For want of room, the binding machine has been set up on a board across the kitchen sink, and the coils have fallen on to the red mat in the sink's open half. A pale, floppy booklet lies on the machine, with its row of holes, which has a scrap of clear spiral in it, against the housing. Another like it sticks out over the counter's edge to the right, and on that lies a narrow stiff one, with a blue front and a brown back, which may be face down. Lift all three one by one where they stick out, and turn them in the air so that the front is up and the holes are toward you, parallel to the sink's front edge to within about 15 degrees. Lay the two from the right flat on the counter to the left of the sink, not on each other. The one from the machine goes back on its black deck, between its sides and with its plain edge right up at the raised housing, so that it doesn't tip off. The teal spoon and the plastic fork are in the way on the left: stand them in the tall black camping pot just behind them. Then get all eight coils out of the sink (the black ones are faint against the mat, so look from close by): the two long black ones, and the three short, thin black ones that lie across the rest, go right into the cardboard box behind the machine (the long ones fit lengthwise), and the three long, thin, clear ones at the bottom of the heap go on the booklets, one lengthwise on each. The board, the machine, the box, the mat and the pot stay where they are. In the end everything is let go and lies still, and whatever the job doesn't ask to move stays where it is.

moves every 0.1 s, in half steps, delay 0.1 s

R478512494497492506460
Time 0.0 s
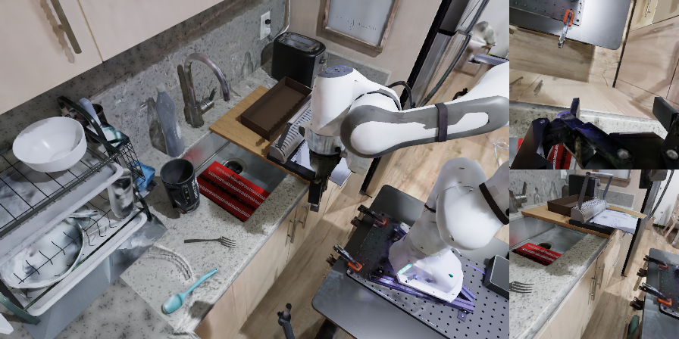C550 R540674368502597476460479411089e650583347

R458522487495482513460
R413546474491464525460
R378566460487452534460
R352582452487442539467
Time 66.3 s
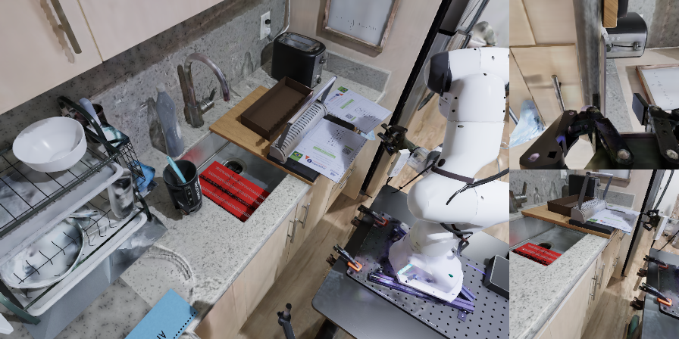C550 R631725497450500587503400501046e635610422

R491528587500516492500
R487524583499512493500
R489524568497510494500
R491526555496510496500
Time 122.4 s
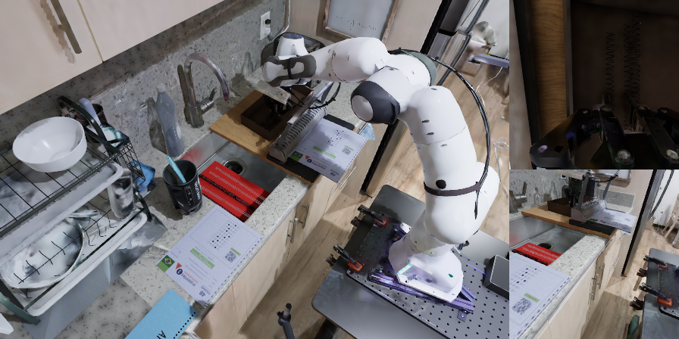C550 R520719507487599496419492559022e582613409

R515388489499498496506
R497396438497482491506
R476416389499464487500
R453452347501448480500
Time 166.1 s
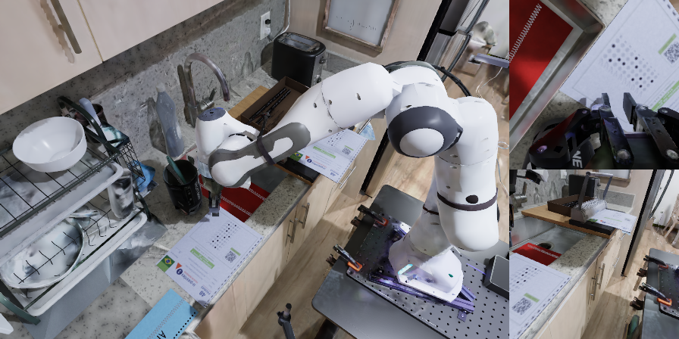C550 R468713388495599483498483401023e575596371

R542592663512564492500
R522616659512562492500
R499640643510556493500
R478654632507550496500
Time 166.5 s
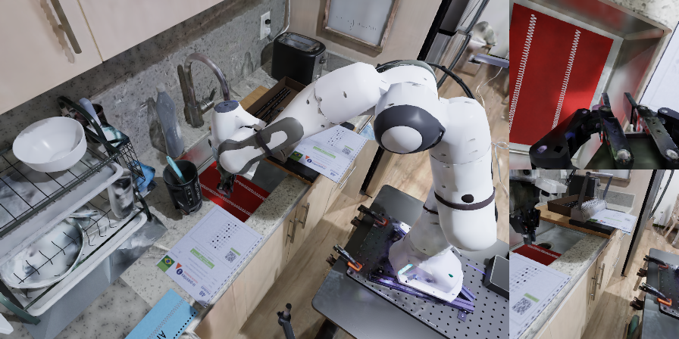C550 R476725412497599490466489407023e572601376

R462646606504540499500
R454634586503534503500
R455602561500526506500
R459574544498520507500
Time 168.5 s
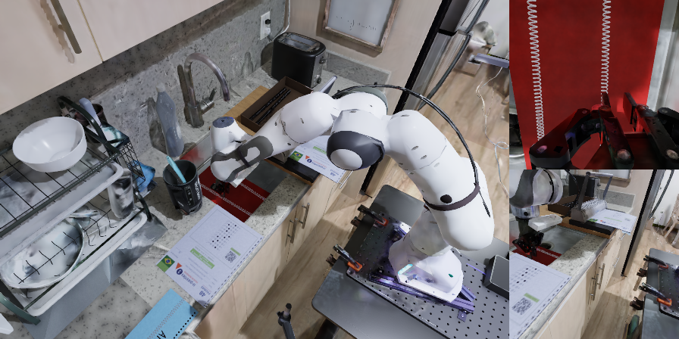C550 R469753432495600493443491419023e557623385

R506534503
R507550505
R507560507500498500500
R503556506
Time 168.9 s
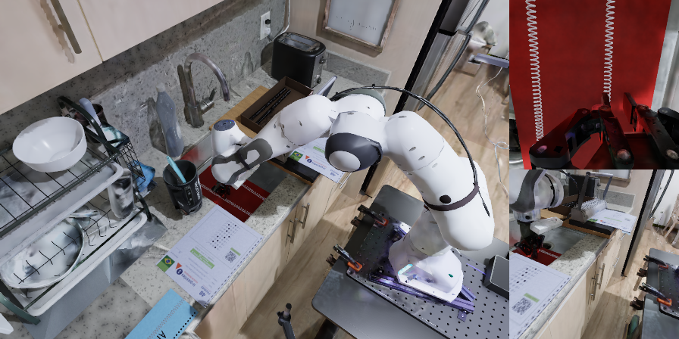C550 R470757432495600493443492418023e557625385

R498548504
R491534503
R487522504
R484514504
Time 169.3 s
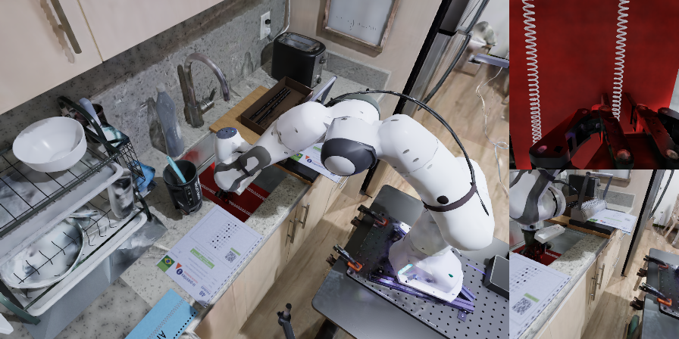C550 R472764432496600494444493418023e555628386

R484512501
R484508501
R487508501
R487508501497500503477
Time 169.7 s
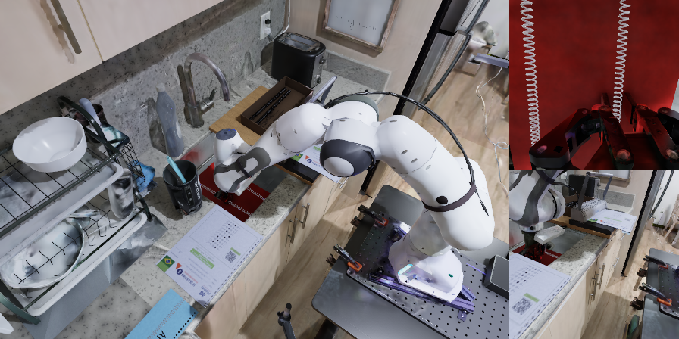C550 R471765432496600494444493418023e555629386

R487508501497500503477
R487508501499500501481
R489508500499500501490
R490508498499500501491
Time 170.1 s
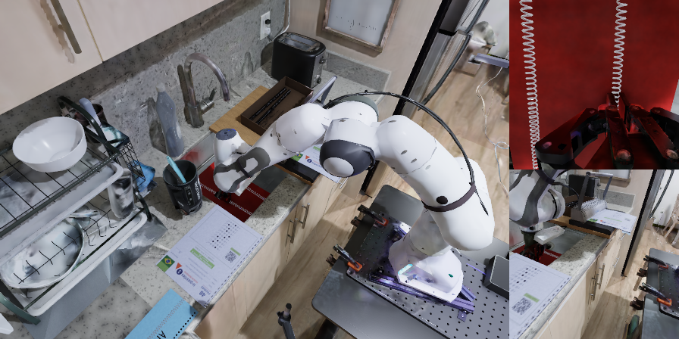C550 R471765432496600494444493418010e555630386

R493508498497502500491
R496508498497500500491
R499508499
R503508497
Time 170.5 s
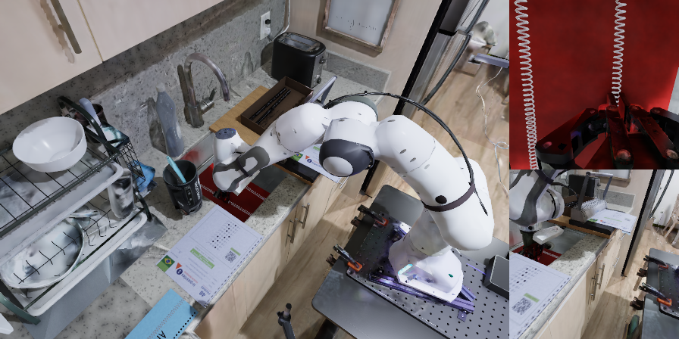C550 R469765432495600493444491418010e555630387

R504508499
R506508497
R506508497
R506508497
R506508497
R506508497
R507488499
R508468500
R508428503
R513392505
R518368505
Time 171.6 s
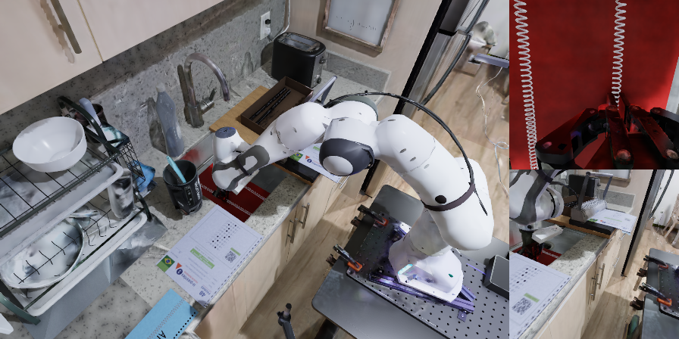C550 R468763433493600493443490418010e555629387

R527358505
R535378503502500493491
R543406499502500493491
R546440493502500490491
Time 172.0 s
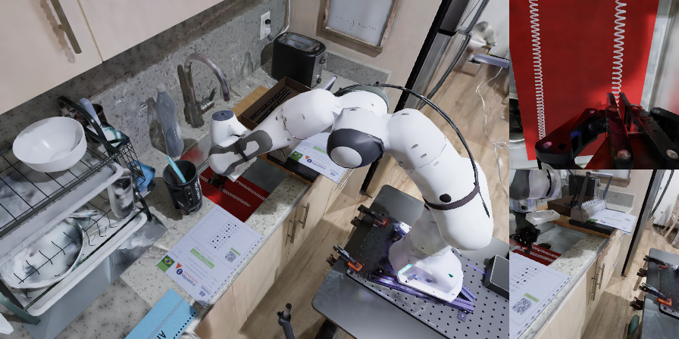C550 R465747435491599492444488418010e558622387

R546464493502500490491
R543476493502500490491
R541478494503500492491
R538476494503500492491
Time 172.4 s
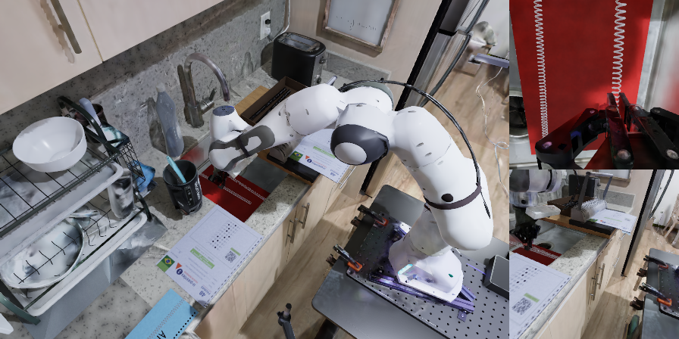C550 R466744434492599491444488418010e560619386

R537474496503498492491
R531474495503500492491
R524480494503502494491
R516488494
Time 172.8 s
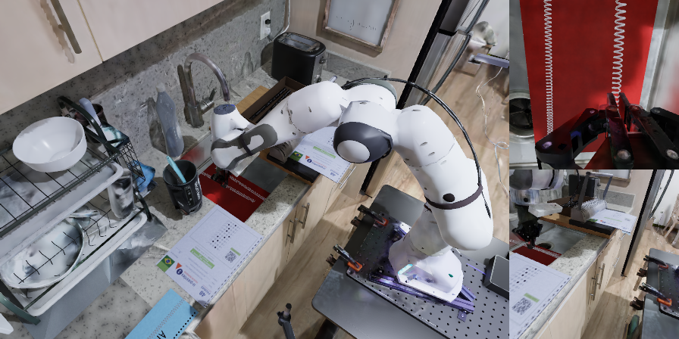C550 R469742435494600492444490417010e561617386

R507498493
R501504499
R497508503
R494506505
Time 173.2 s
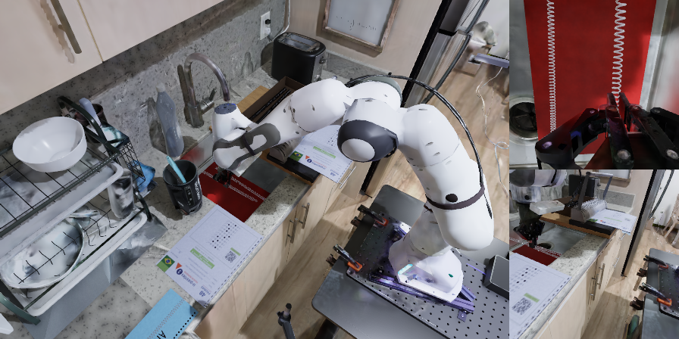C550 R472741433496600493443492418010e562615384

R493504507
R491504505
R491504505
R491504505
R491504505
R491504505
R489484502497512500491
R487464501494524500491
R494426481490550498491
R503396459483572497491
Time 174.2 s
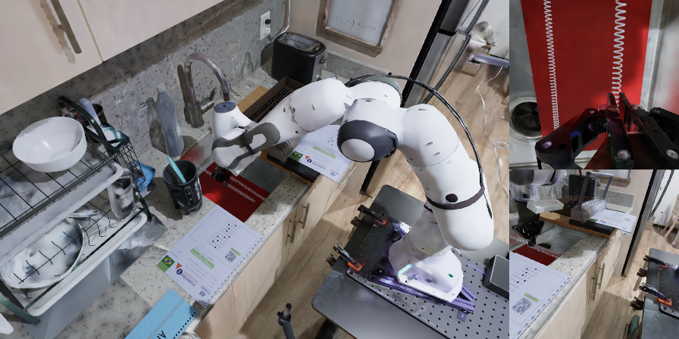C550 R470739435495600494437492423010e563614384

R523380413482588495491
R540374373480596496491
R556398334482596495491
R566420310483596494491
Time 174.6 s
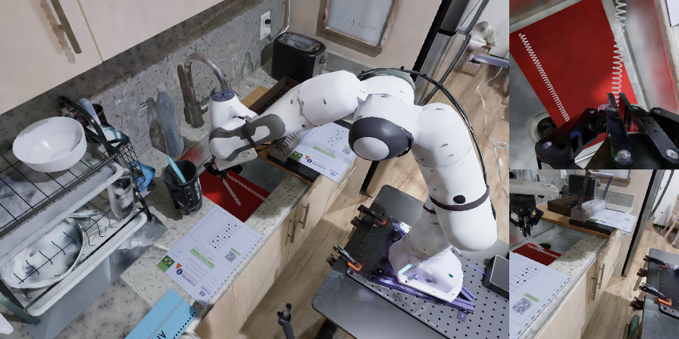C550 R469724427493599492411490456010e567606378

R560448303488592492491
R550466304492590494491
R528482310496586493491
R511490321500584492491
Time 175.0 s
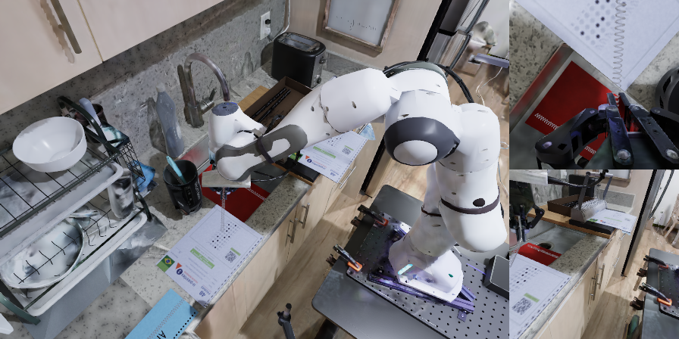C550 R472716398493599492400493502010e575596365

R486494333506580492491
R466496343509578492491
R454498368510568493491
R442504390510560493491
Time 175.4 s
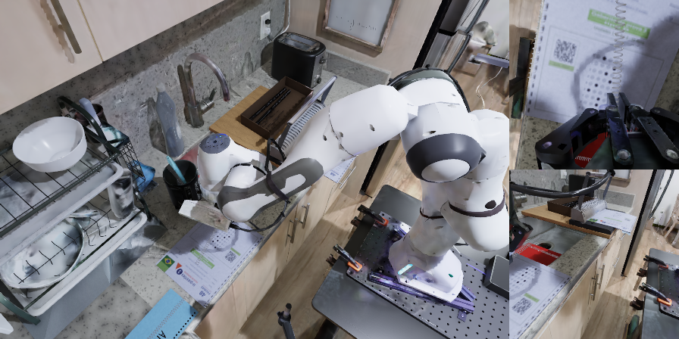C550 R469714371494600497409495542010e577594354

R454530436507542493491
R468554472506526492491
R486562499505514493491
R494558511502508493491
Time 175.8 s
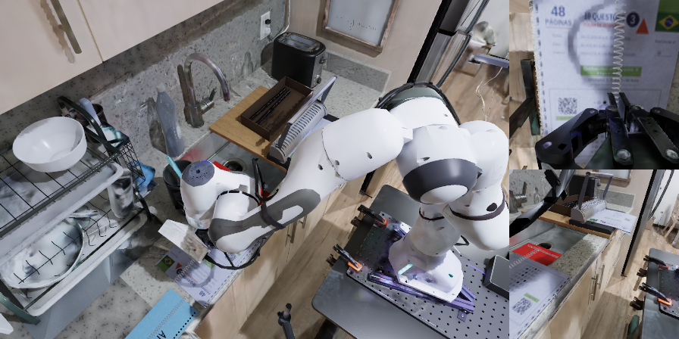C550 R462718358495600502420494559010e572598347

R495544507
R494532503
R494518497497502500514
R496510496496502501514
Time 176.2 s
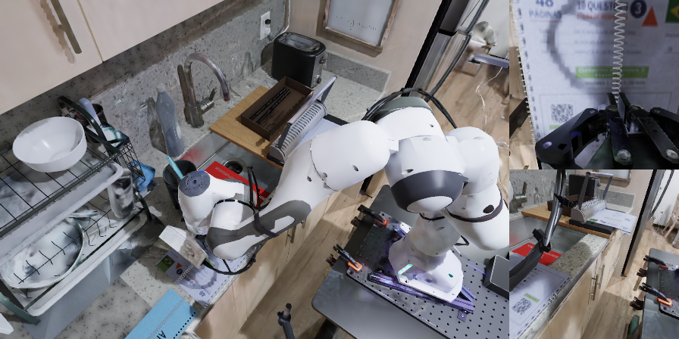C550 R462725360497600505421495561010e568602346

R496504496496502501514
R497504494494502500505
R500504494
R500504494
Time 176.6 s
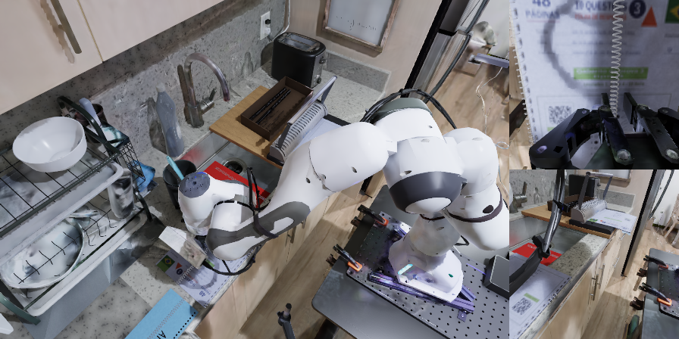C550 R462725360497600505421494561024e568603346

R500504494
R499504493
R499502493
R500502494
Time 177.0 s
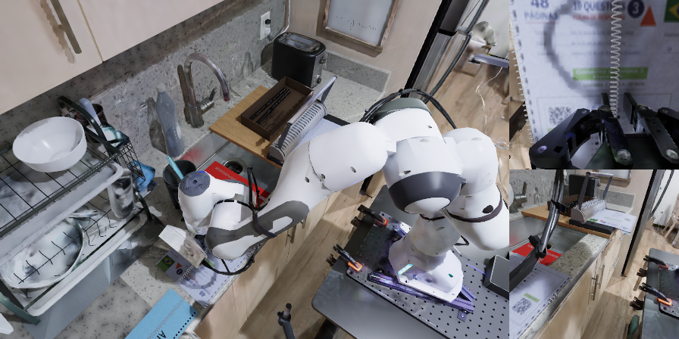C550 R461726360497600504422495562024e568603346

R502500496
hold
hold
hold
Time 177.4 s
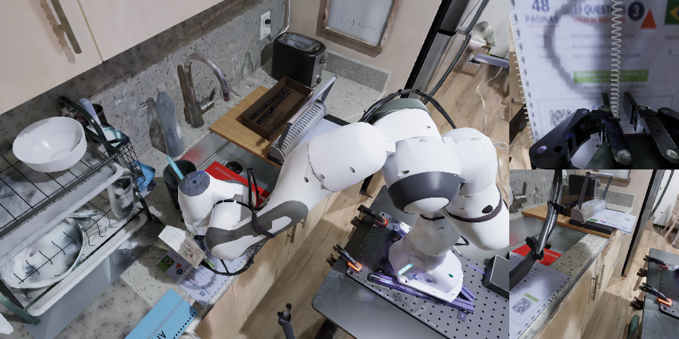C550 R461726360497600503422495562024e567603346

hold
hold
hold
hold
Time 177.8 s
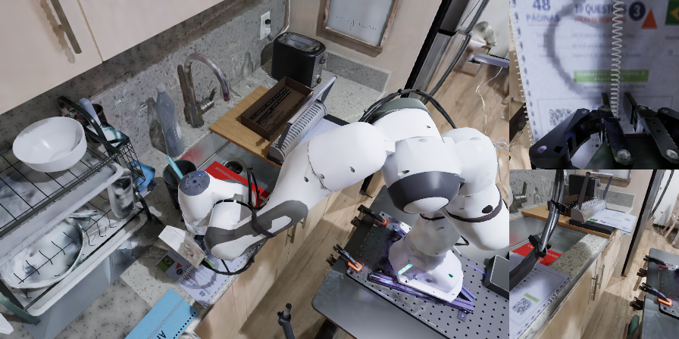C550 R461726360497600503421496562024e567603346

R501474499
R503450497
R516432518500492500500
R534420539501484499500
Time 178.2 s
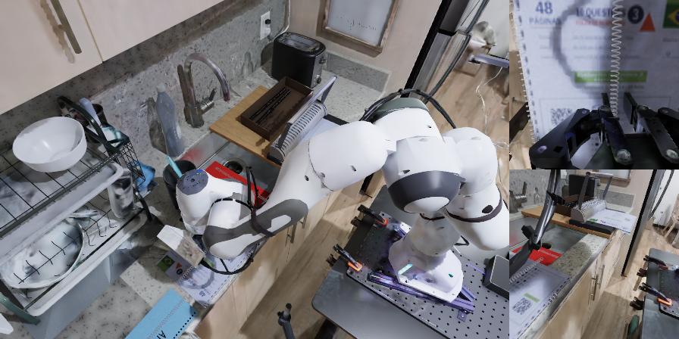C550 R461724359497600502421496561024e568602347

R567440593504464496500
R598466638506448495500
R615496668505434490500
R621516680503426489500
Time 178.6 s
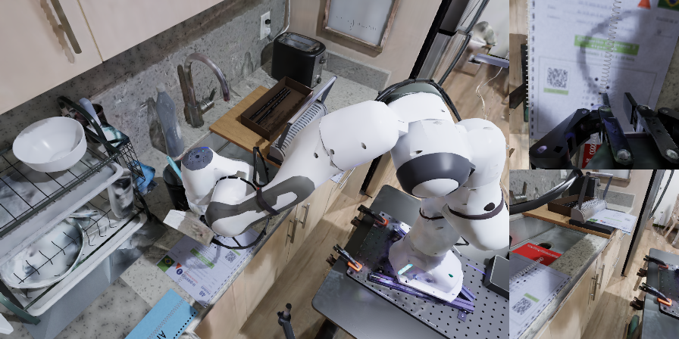C550 R466716371499600501411498546024e572598352

R604532679503420489500
R588544674505416487500
R565562667503414486500
R545576666505412485500
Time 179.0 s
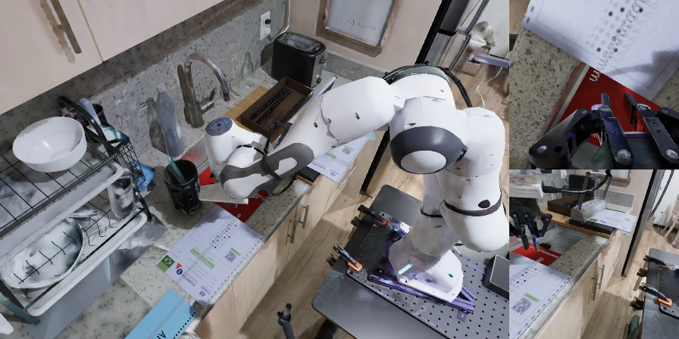C550 R480720400505600500400505508024e574596363

R524596666506410483500
R504608669508410485500
R485616666510410485500
R474620663512410486500
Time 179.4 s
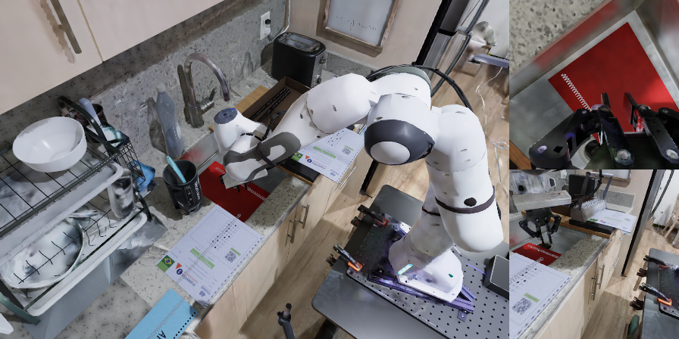C550 R487732424511599503407511464024e568603373

R468610645515420489500
R464600626514430492500
R467574596512446495500
R469552572511458498500
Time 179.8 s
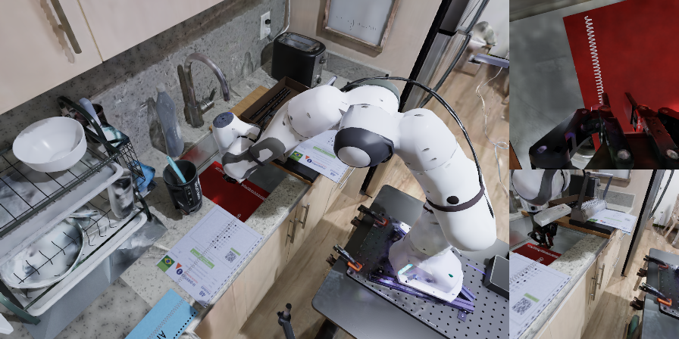C550 R486748444514599510428517433024e560617382

R473528547510472499500
R478512529511482500500
R482502516510490502500
R487498512510492502500
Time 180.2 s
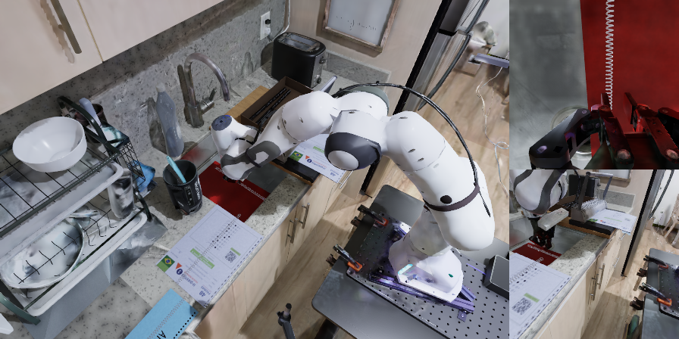C550 R484753450514598512437518425024e558623386

R490498512508494500500
R491500514508494500500
R494502511507496502500
R495504507
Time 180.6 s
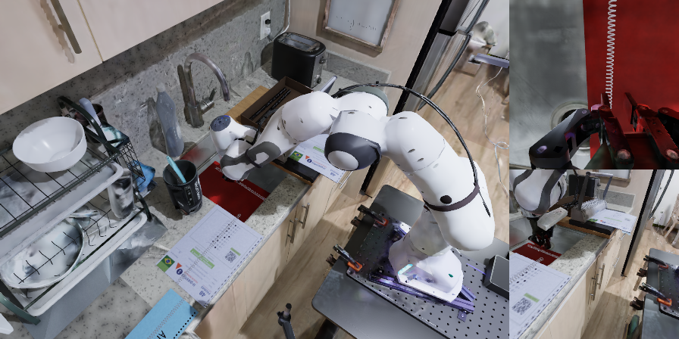C550 R483753451513598514439520423024e557624386

R500504503
R500502500
hold
hold
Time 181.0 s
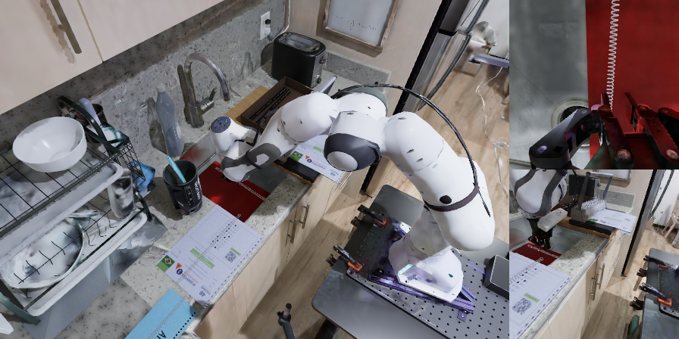C550 R482753452513598516440520423024e557624386

hold
hold
hold
hold
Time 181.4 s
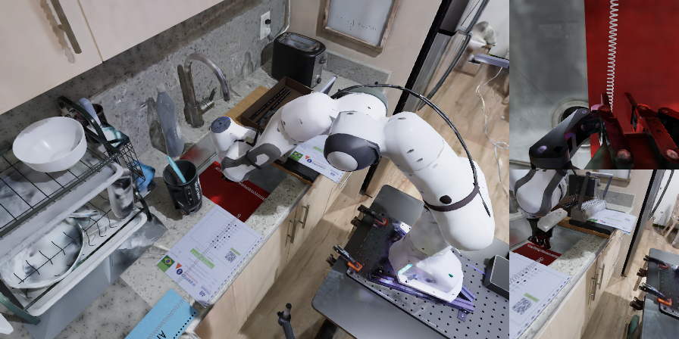C550 R482753452513598516439521423024e557624386

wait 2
R504514502
R507532505
R508548506
R511560509
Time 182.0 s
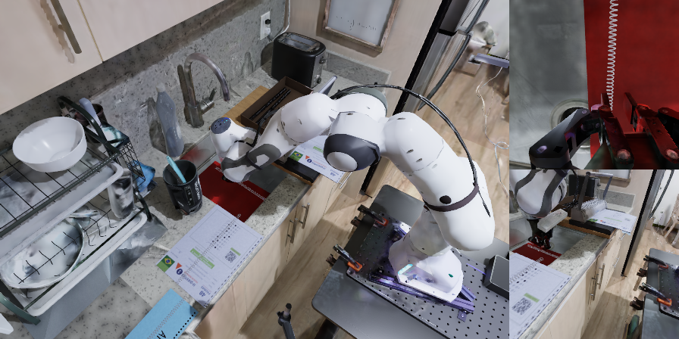C550 R482755452513598516439521424024e557625386

R508560512
R507552513
R500538511
R495526510
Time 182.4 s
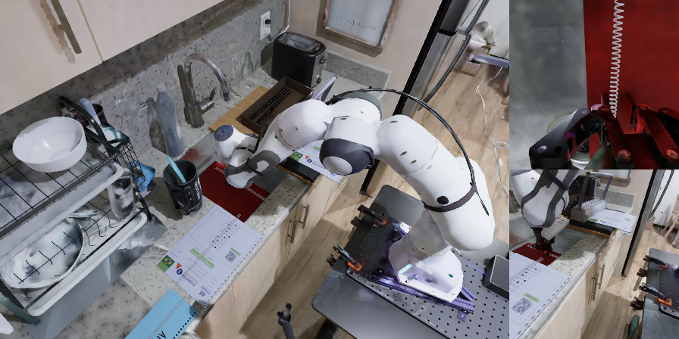C550 R485763452513598517439521423024e555629387

R494520508
R494516508
R494514508
R494514508
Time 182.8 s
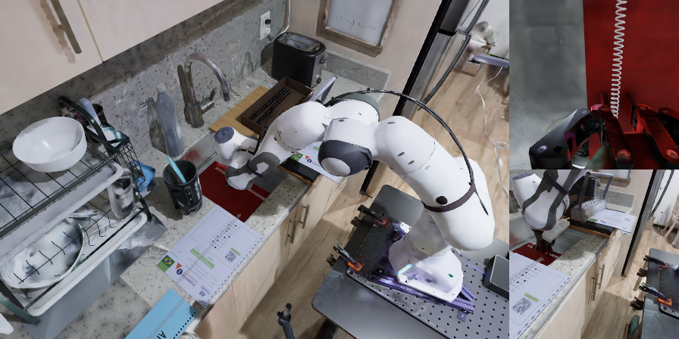C550 R485765453513598517439522423024e555630388

R495514507499500501477
R495514507499500501477
R495514507499500501480
R495512507499500501489
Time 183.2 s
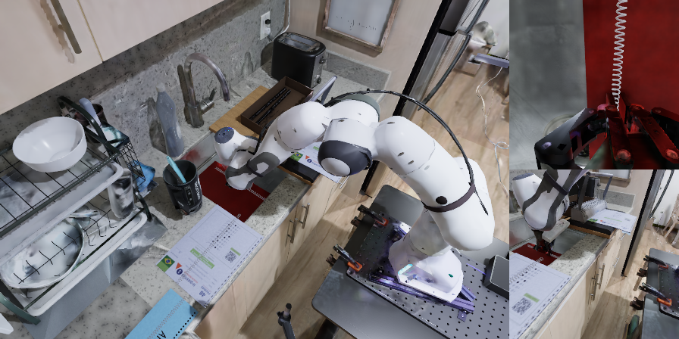C550 R485765453513598517439521423011e555630388

R495510507500500500491
R498510504499500499491
R499512501499500499491
R500510500
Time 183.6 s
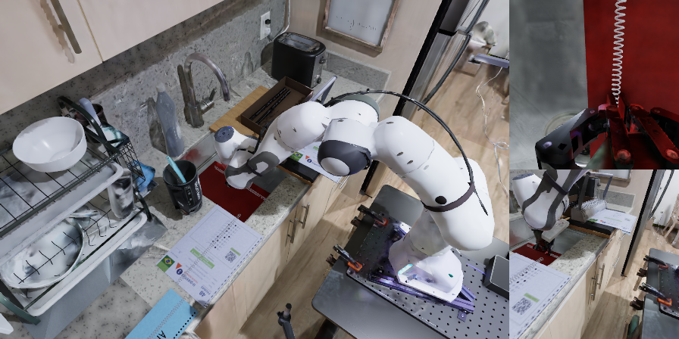C550 R484765454513598517439521424010e555631388

R501510499
R503510497
R504510496
R504510496
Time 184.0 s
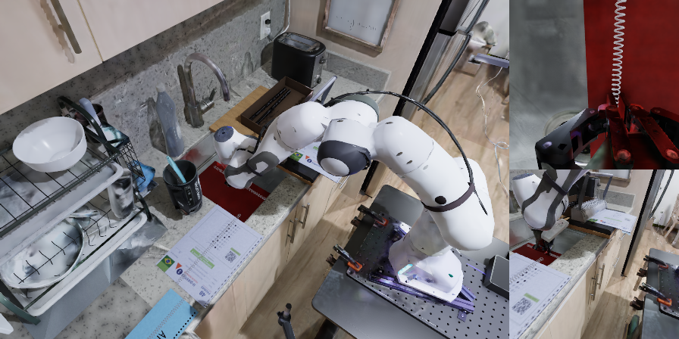C550 R483765454512598517439521424010e555631388

R504510496
R504510496
R504510496
R502490493
R499470490
R495434483
R491396476
R493372471
R497360467
R507378469
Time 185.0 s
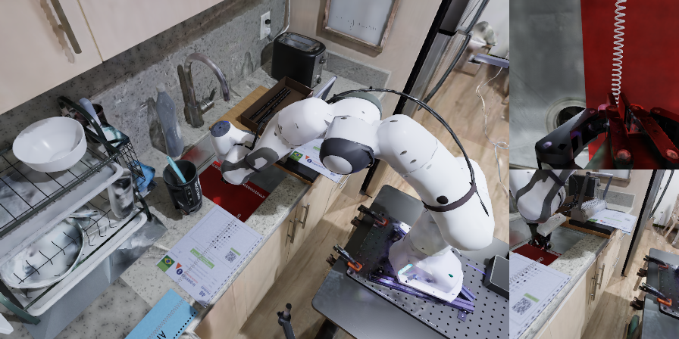C550 R480756453511598517439520424010e556628387

R517402474
R523436478
R529460481
R530472483
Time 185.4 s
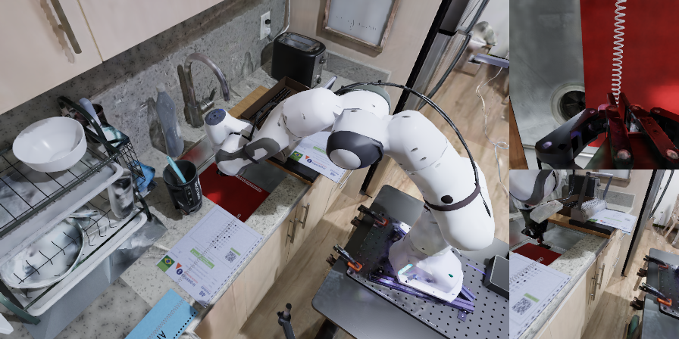C550 R477745452511598516439519423010e558622386

R532474484
R529472484
R526472487
R520476489
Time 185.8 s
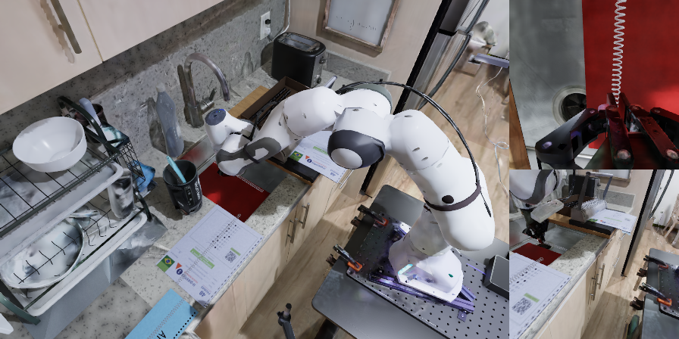C550 R478744451512598516439520423010e559620385

R514486492
R509496497
R504504502
R498508504
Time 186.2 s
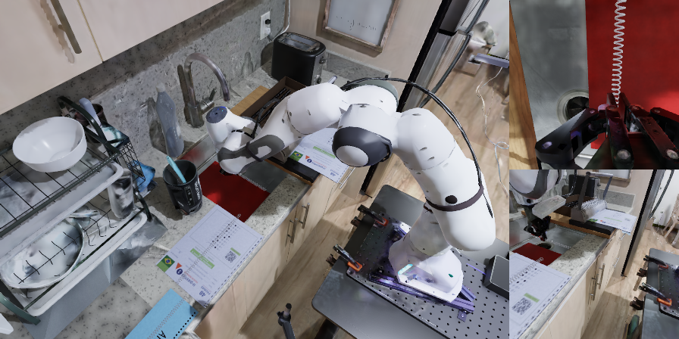C550 R481741449514598516439521423010e560617383

R496506504
R493504504
R493504504
R493504504
R493504504
R493504504
R493504504
R487482498501490501491
R485458492501480501491
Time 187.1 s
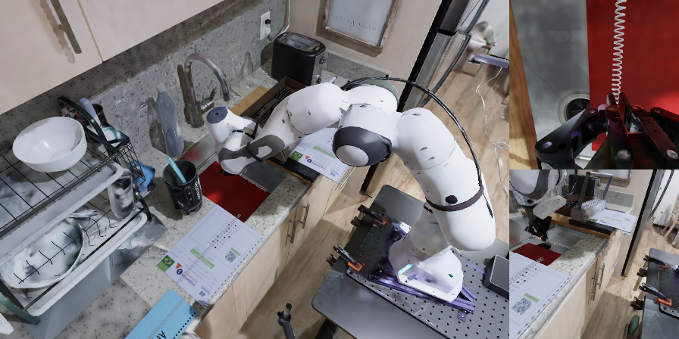C550 R482741449514598516439521423010e561616383

R488412473501460501491
R497370453500442500491
R528342430499430496491
R561330410497422494491
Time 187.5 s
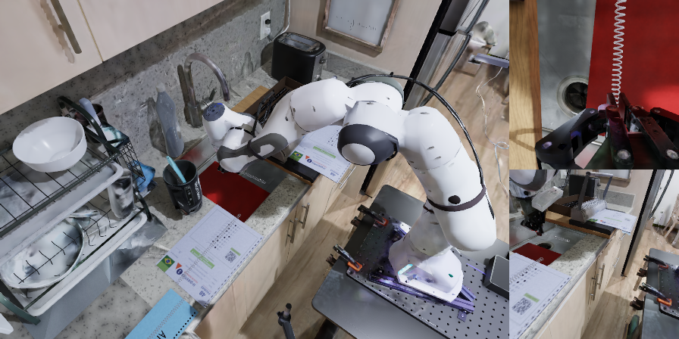C550 R478731448511597522454524415010e564611381

R603338399496418490491
R633350393495416488491
R660370395495416488491
R675386400495416488491
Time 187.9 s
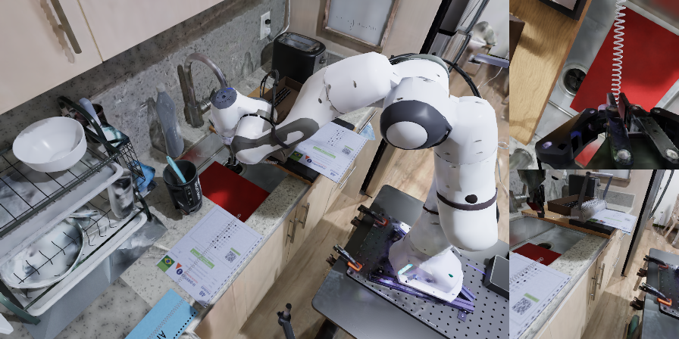C550 R485708438505596527490527404010e580594374

R691406415493416490491
R699420427493416493491
R705442454493418495491
R707460477492420500491
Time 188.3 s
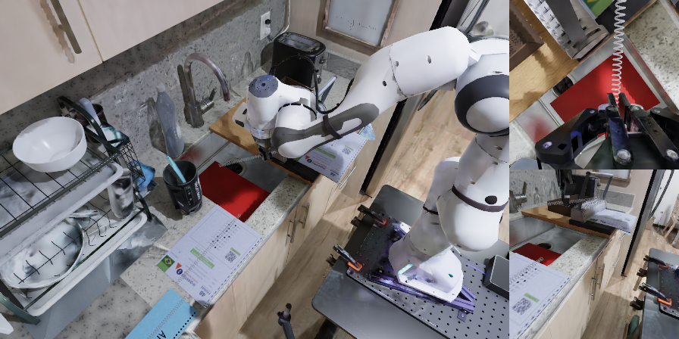C550 R509693429502596526529525408010e607581369

R702484509490426501491
R691502533490430504491
R670522560490438507491
R650536579488444508491
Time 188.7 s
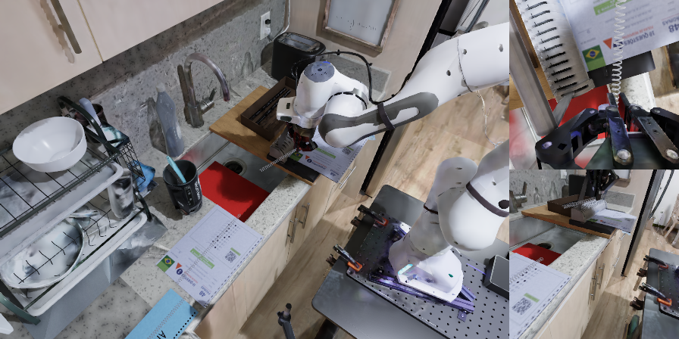C550 R538691435497598522558520421010e633579365

R624550598490452510491
R605558613493456510491
R579562615493464510491
R561564615493470510491
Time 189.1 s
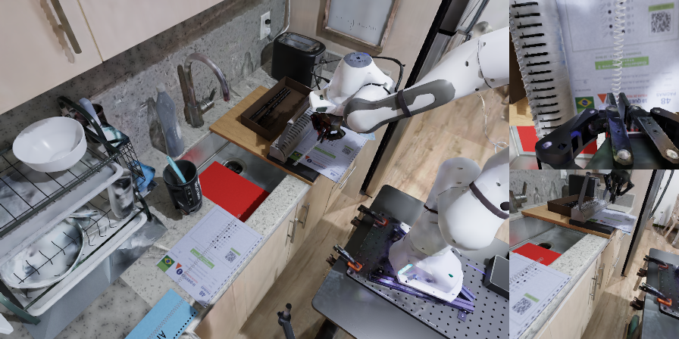C550 R559697451490598515573518434010e641580368

R525570591495478507491
R500574574500484503491
R483570549501488499491
R479566533503492497491
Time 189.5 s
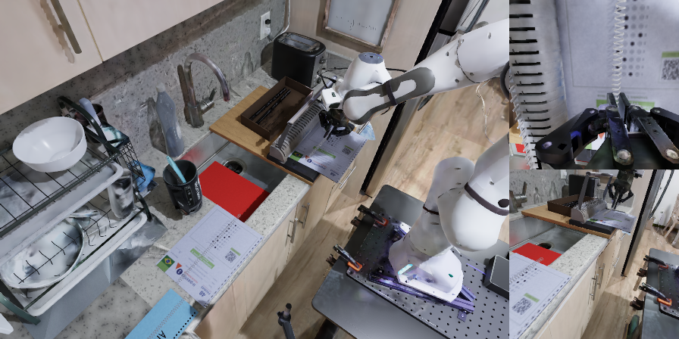C550 R566707463483598510578520440010e633580374

R485552525504494496491
R494540520503494497491
R498524515503496500514
R499512514503496500514
